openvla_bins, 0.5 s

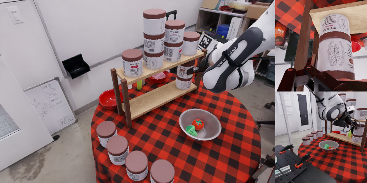R 310 -105 889, -16 15 98, -95 23 -19, 88. Camera 720, -5 -78 -63

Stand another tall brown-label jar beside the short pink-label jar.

128 128 128 128 128 128 255
